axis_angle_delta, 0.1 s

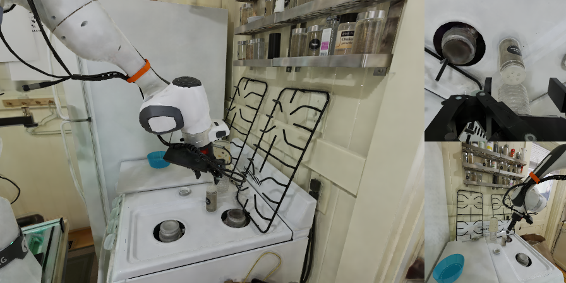R 548 31 144, 28 19 -94, -56 83 0, 66. Camera 256 -550 508, 44 83 -34, 89 -46 2

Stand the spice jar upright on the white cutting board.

position: 0.5 0.2 -0.2; rotation: 0.41 -0.44 0.80 0.3; gripper: 6.6
